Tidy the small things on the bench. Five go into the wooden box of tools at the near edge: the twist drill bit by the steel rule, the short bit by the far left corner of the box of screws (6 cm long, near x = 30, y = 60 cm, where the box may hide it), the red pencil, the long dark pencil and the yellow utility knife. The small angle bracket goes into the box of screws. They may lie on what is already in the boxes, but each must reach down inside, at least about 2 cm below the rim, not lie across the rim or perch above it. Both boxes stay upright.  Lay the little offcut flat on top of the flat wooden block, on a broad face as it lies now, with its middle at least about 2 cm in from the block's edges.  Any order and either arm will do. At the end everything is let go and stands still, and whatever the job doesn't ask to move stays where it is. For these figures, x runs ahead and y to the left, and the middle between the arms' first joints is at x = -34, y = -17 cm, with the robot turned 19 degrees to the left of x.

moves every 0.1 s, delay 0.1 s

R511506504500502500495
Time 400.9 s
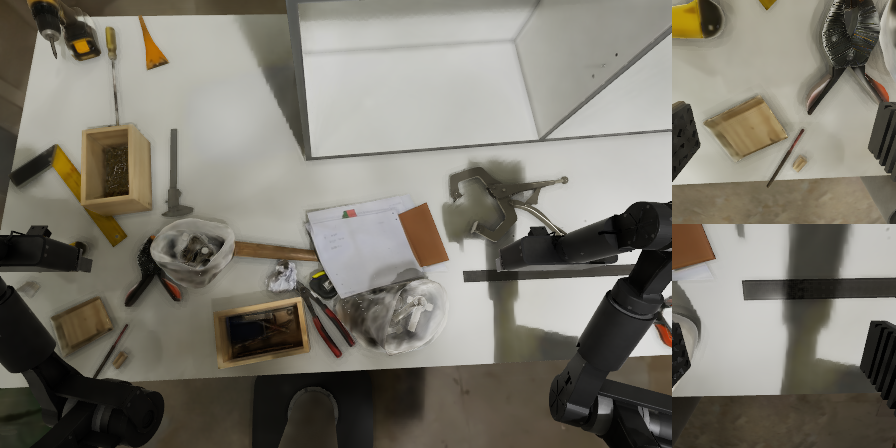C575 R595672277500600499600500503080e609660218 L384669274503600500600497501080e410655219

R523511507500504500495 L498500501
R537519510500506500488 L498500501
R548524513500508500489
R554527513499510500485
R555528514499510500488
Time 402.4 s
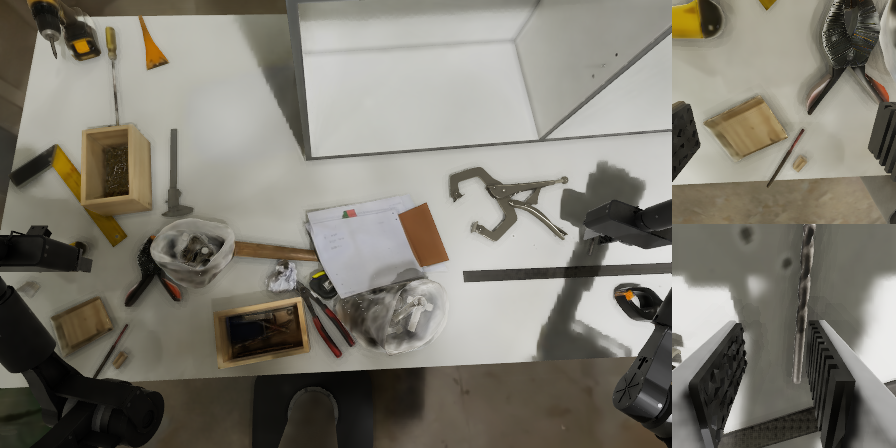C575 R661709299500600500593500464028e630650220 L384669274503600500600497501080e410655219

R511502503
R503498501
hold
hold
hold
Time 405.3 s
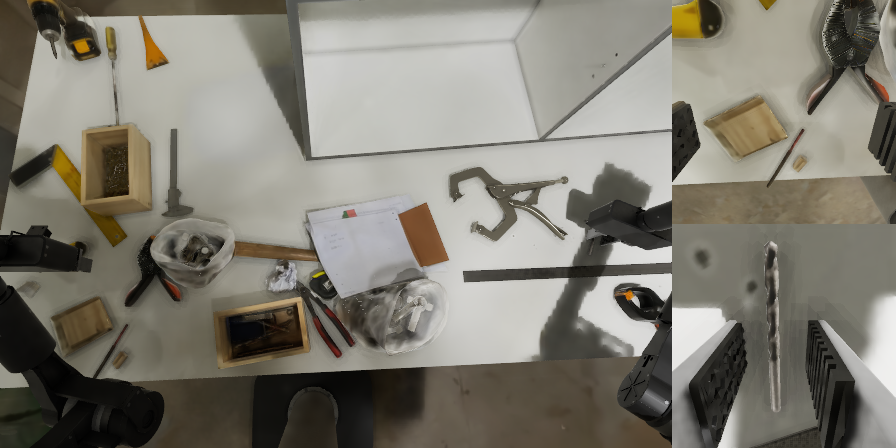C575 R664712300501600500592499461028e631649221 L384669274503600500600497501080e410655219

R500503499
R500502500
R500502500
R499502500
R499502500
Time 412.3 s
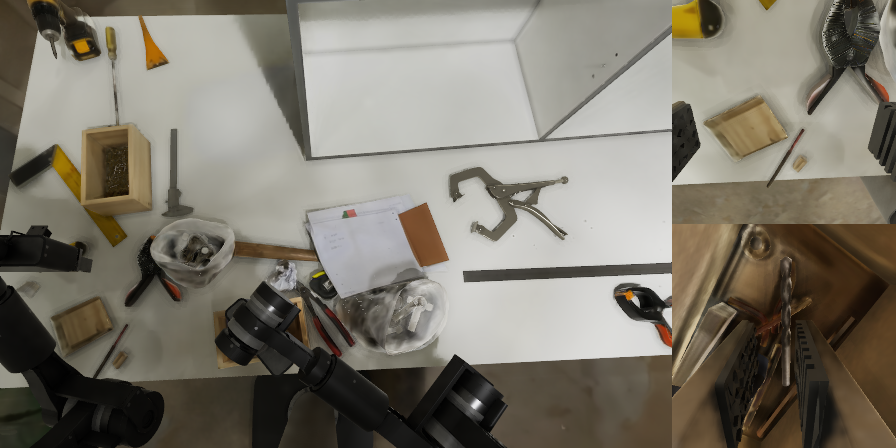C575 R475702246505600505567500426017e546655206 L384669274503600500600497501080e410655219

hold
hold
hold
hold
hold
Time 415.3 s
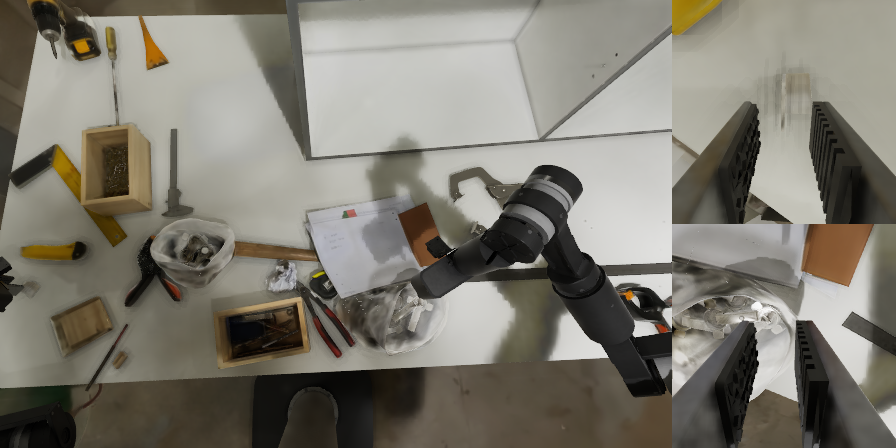C575 R554668272500600500585499553017e620635235 L336703267500600500578500437023e367668197

L500508501500501500500
L500517501
L501518499
L501517499
L500510499500501499477
L500503499500500499477
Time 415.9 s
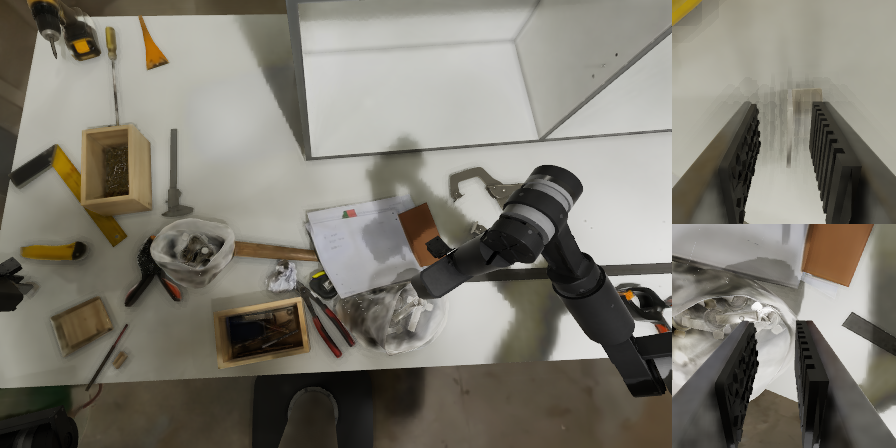C575 R554668272500600500585499553017e620635235 L336710268500600500577500436015e368669195

L500500500500500500494
hold
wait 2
L500493500
L500487500
L500483500
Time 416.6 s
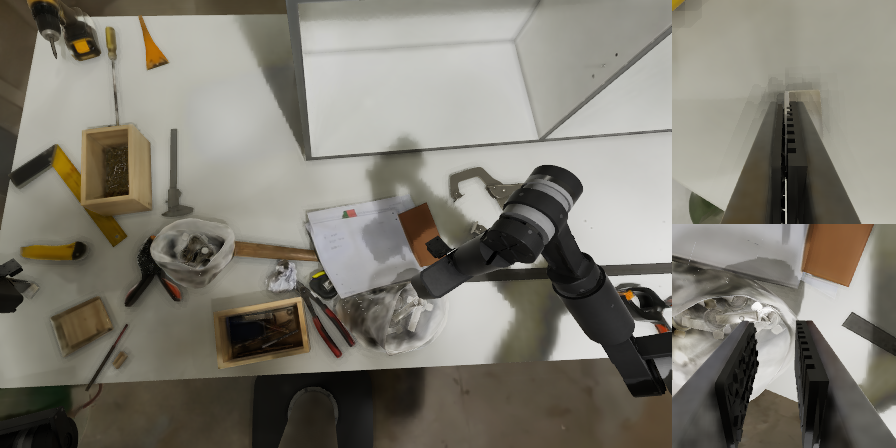C575 R554668272500600500585499553017e620635235 L336708268501600500577499436001e367669195

L500480501
L500488502
L499497502
hold
hold
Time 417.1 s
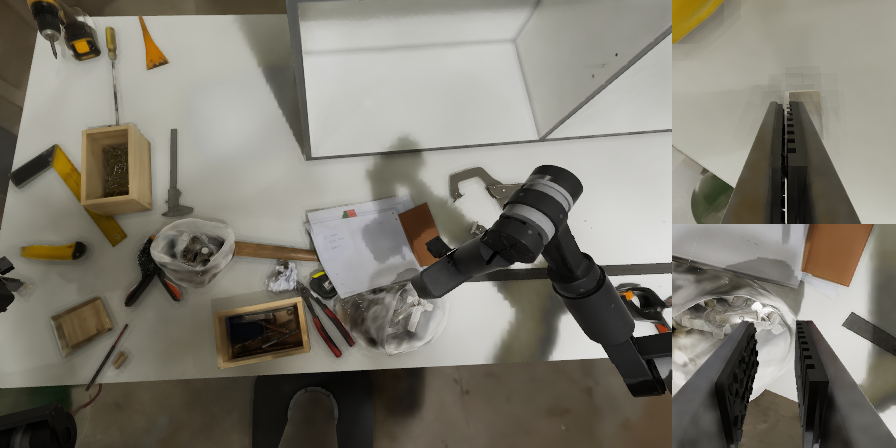C575 R554668272500600500585499553017e620635235 L337703268501600500576499436001e368668198

L507490507
L513481515
L521469527500499501500
L527460534
L529458537
L527460535
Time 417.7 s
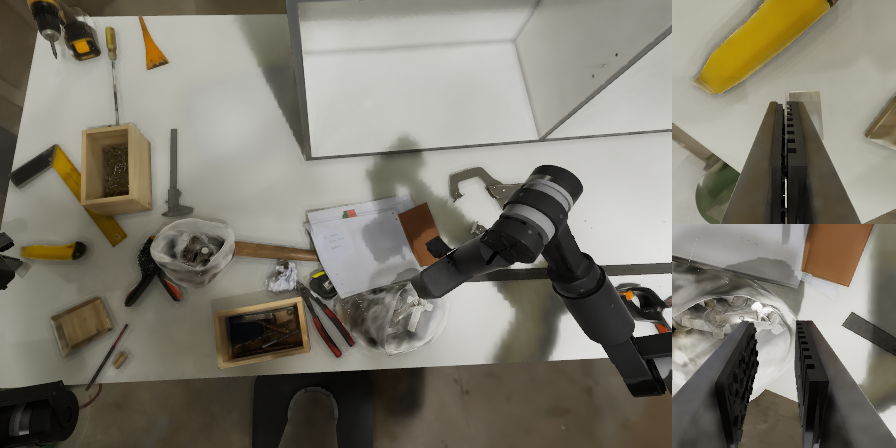C575 R554668272500600500585499553017e620635235 L345689279500600499578500437001e371661210

L528472536
L529484537500500500500
L535492542
L541496548
L542498548499500500500
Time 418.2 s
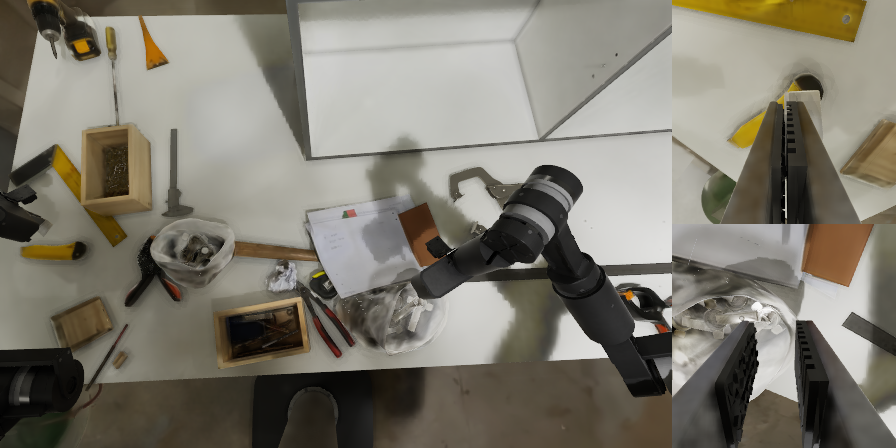C575 R554668272500600500585499553017e620635235 L361680300500600499578499437001e378648227

L542497548
L536502542
L531506536500500501500
L520517524
L513526513
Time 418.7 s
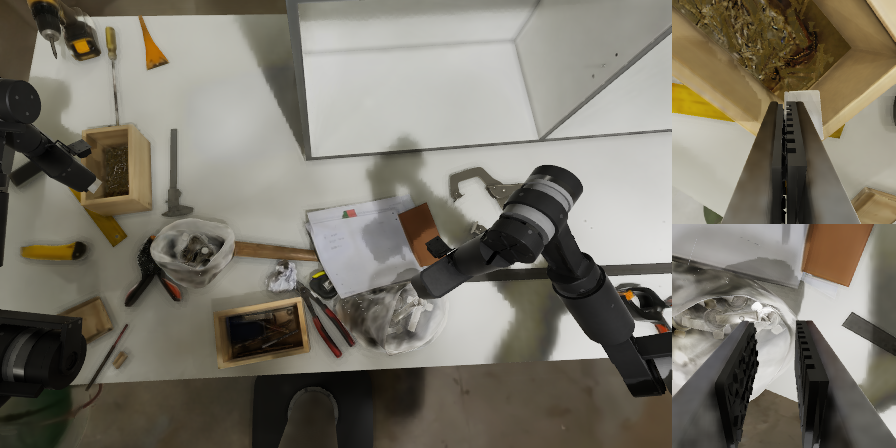C575 R554668272500600500585499553017e620635235 L379683322499600499578500438001e387632240

L505532504
L501534500498500500500
L500529499
L499522499
L500511499500499501514
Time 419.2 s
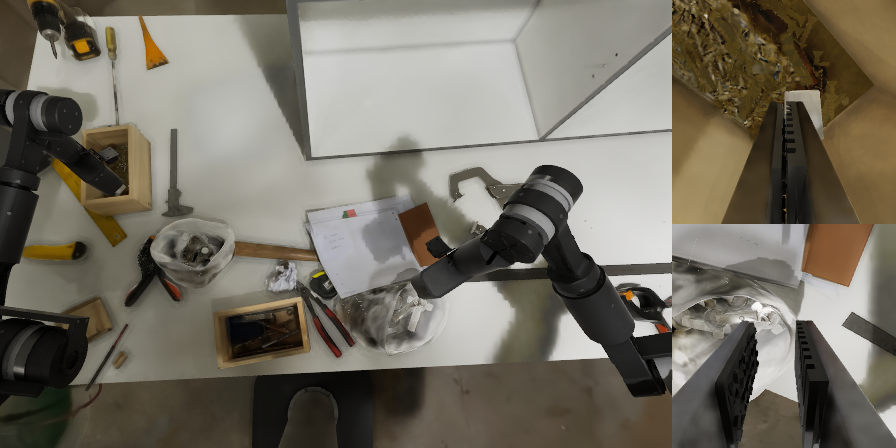C575 R554668272500600500585499553017e620635235 L382699325499600497578499438001e388630241

L500503499500499501513
hold
hold
hold
hold
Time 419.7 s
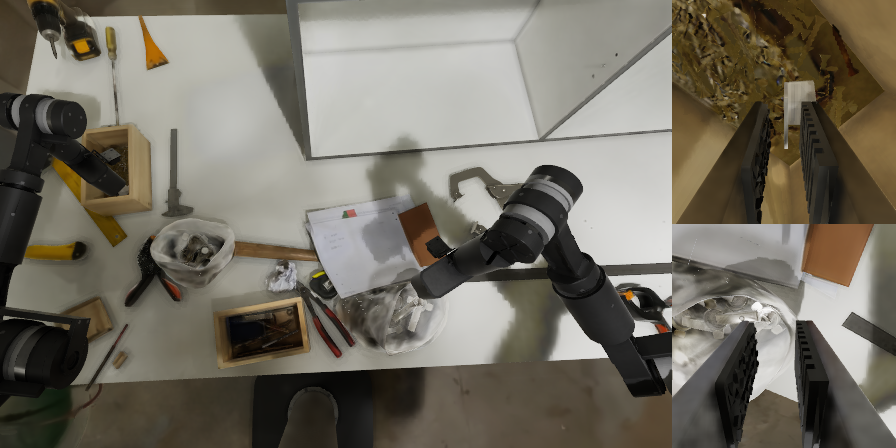C575 R554668272500600500585499553017e620635235 L382700325498600497579500438014e388630241

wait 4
L499486500
L500474500
L499466502
L498461503
L490469509507491499509
L481479515513482499509
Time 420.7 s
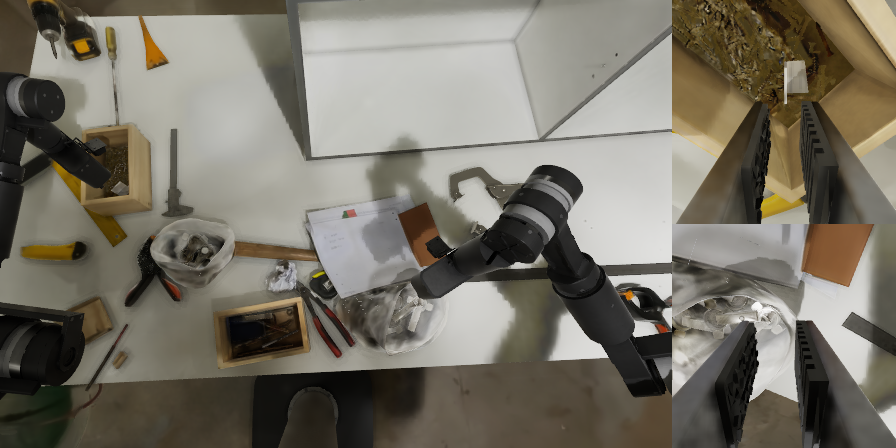C575 R554668272500600500585499553017e620635235 L381683327499600501582502443020e388630241

L476492515515478499514
L472500517516475499511
L472503516517475496514
L472503516517476494511
L474507514515477494508e495521484
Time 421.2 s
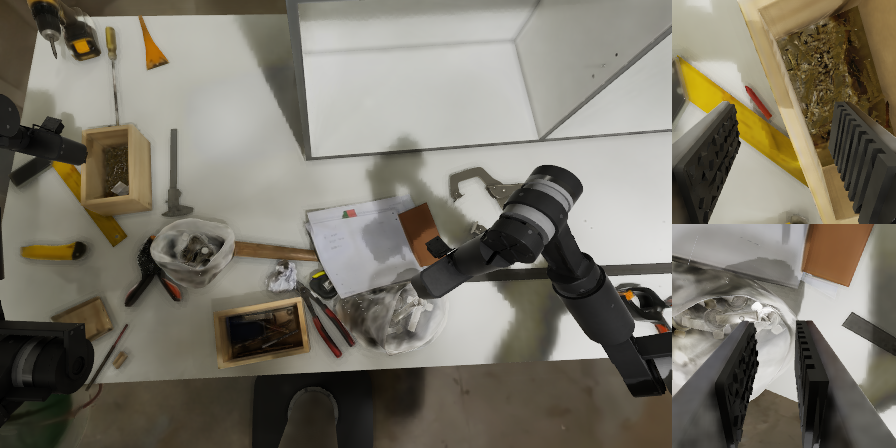C575 R554668272500600500585499553017e620635235 L367681336496596529598509484044e387639235

L477511512514479494505e497521483
L483512507511486495500
L491511503507491496500
L496506501503495498500
L500503499
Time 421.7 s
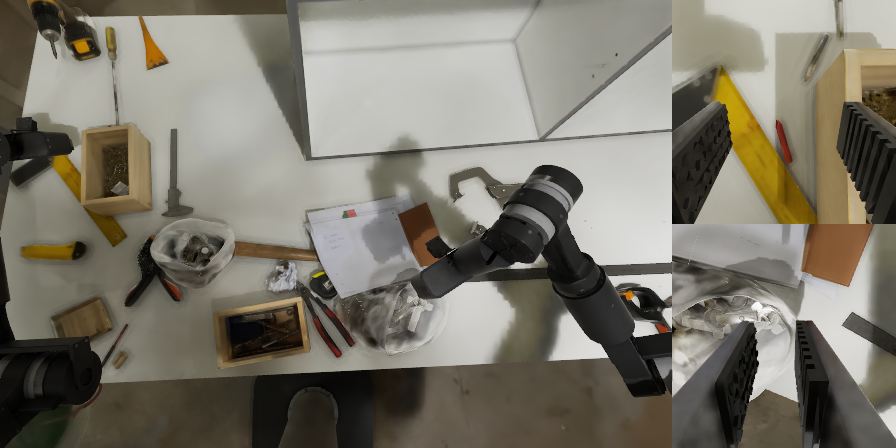C575 R554668272500600500585499553017e620635235 L357685341493588547599500515050e387647229

hold
hold
L500490499501494497500
L500480499503488493500
L501469500505483489489
L502461500505477486489
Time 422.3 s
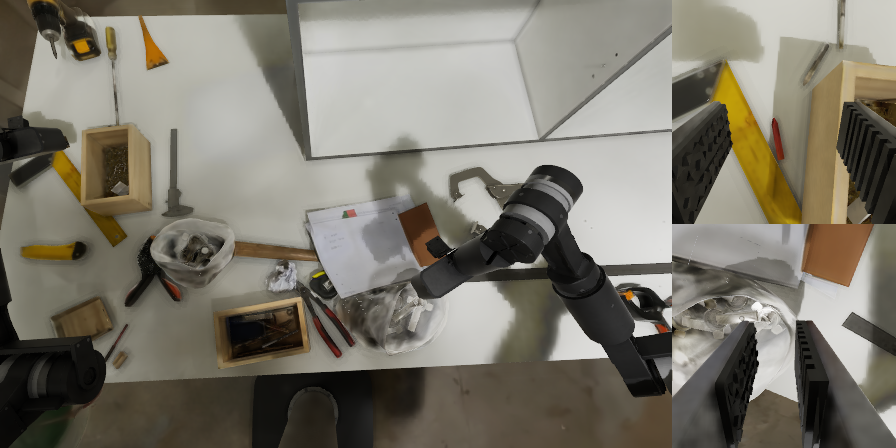C575 R554668272500600500585499553017e620635235 L357678340493587549594489532043e390646229

L503460500505478487490
L503463501505481488493e508491507
L503485499505484489493e504501499
L501505497504486492494
L500527496503482488490
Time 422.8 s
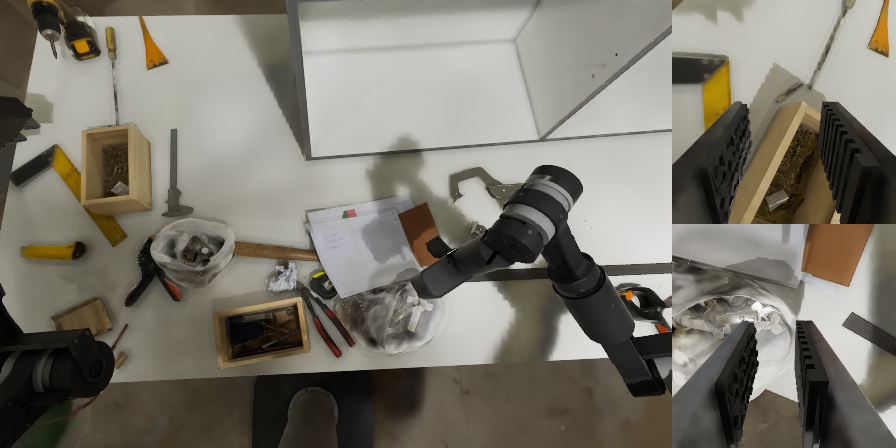C575 R554668272500600500585499553017e620635235 L357666339493584554571467562030e396644230

L503539498504479484491
L503545497504478483489e508519482
L503546497505477483491e505520480
L499547496504477483491
L501547496504477482493
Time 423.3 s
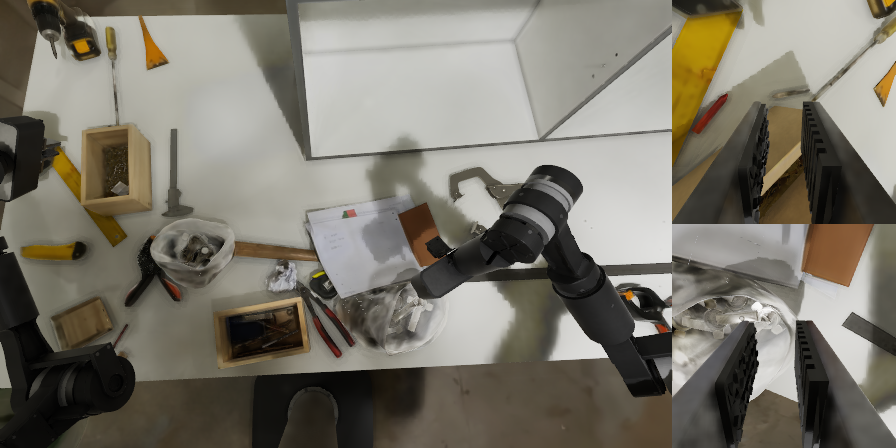C575 R554668272500600500585499553017e620635235 L357685339494580560529444578013e402651224

L502543497504480486491
L504542497503484488492e500514485
L503533497501491492500e491514487
L499525496500497498500
L498512499
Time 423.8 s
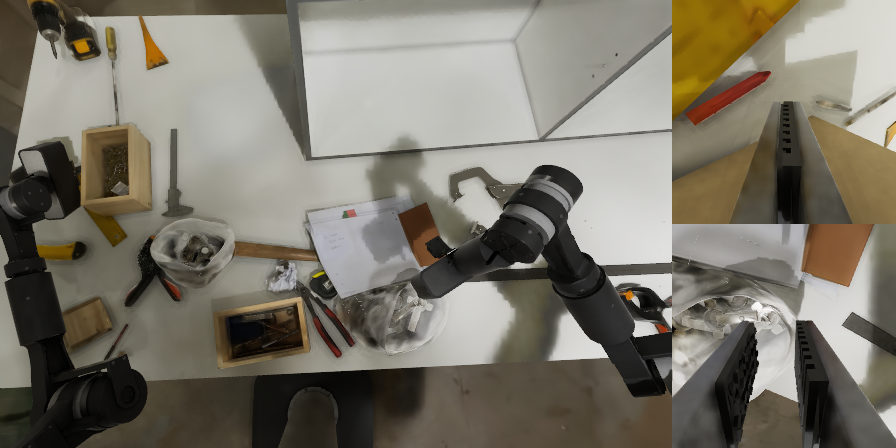C575 R554668272500600500585499553017e620635235 L358706338493577563492436577000e405657217

L500503500
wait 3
L499501500
hold
L499502499
L499502499e487507495
L499503499e484508494
L496504499
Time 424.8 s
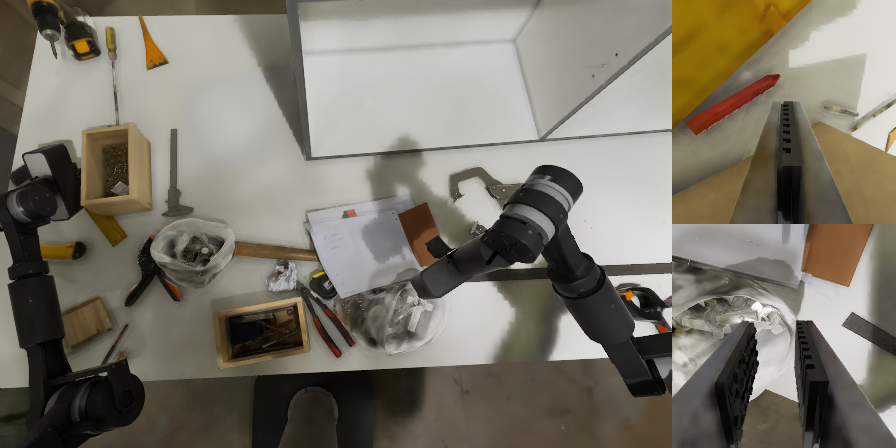C575 R554668272500600500585499553017e620635235 L358708338493577563492436577000e402659215

L497503499
L499503499
L499503500e487505496
L499503500e485506495
L496504498
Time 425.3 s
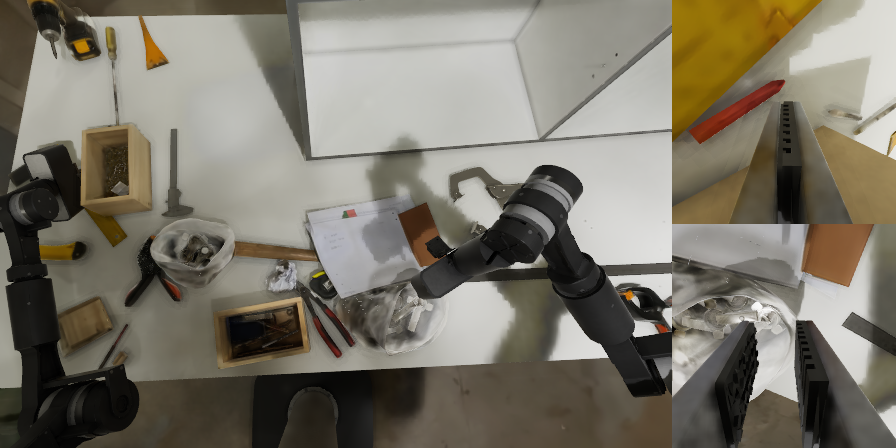C575 R554668272500600500585499553017e620635235 L358709338493577563492437577000e398660214

L497503499
L499503500
L499502499e490503497
L499502499e488504496
L498503499
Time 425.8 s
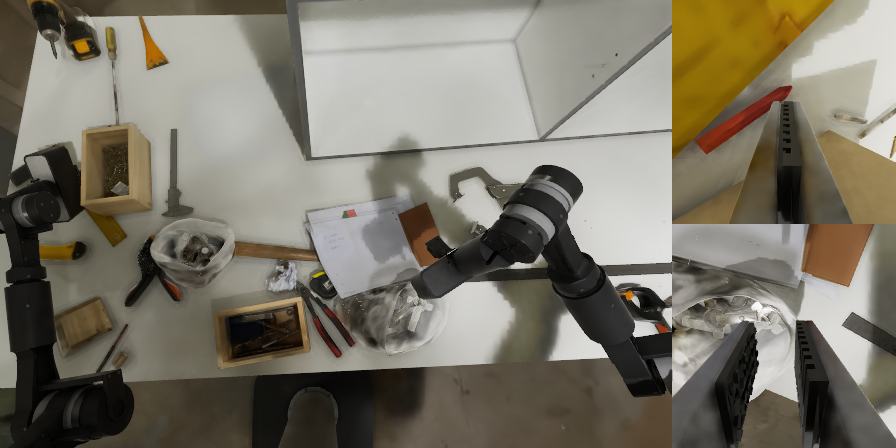C575 R554668272500600500585499553017e620635235 L357710338493577563492437577000e395662213

L499503500
L500503500
L499503499
L500503500e490503497
L500503500e488503497
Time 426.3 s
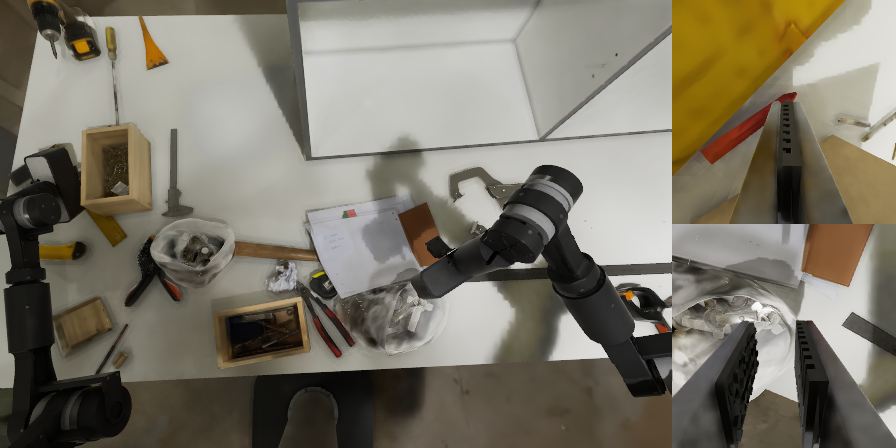C575 R554668272500600500585499553017e620635235 L358711338494577563491436577000e393662212

L498504499
L499504499
L499503499
L499503499
L500503500
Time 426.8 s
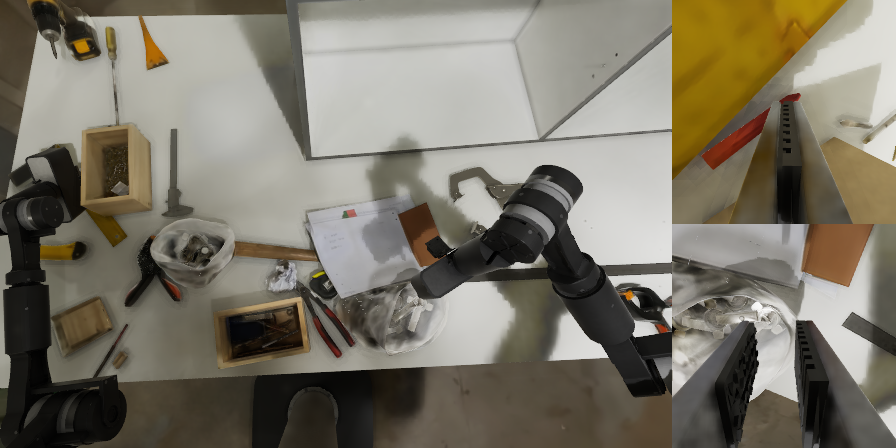C575 R554668272500600500585499553017e620635235 L357711339493577564492436576000e391663211

L500500500
L500500500
hold
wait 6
L498501504
L495501508
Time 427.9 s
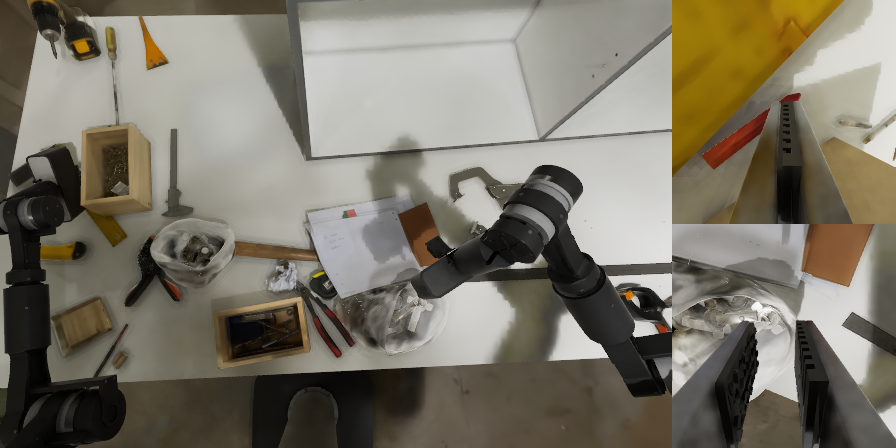C575 R554668272500600500585499553017e620635235 L357711340493577564492436576000e390662212

L493500511
L492499512
L493500510
L493500510
L492499511
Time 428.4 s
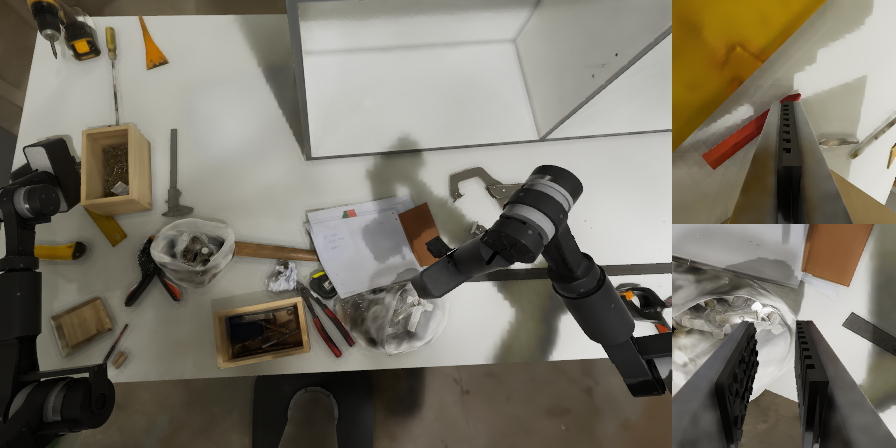C575 R554668272500600500585499553017e620635235 L354711345493577564492436576000e387659217

L492500510
L492500511
L493500512
L493500510
L493500510
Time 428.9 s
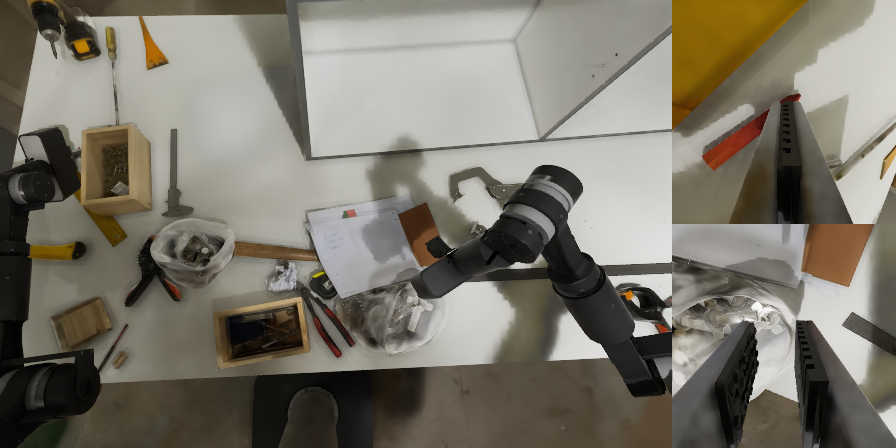C575 R554668272500600500585499553017e620635235 L351711351493577564492436576000e383653222

L493500511
L493500510
L493500509
L494500508
L494499508
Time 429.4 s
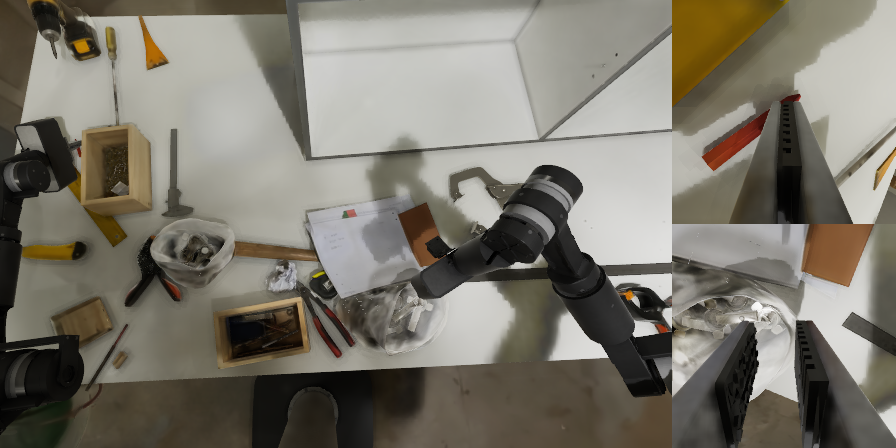C575 R554668272500600500585499553017e620635235 L348711356493577564493436576000e379647228

L495499507
L496500504
L497500504
L497500505
L496500505
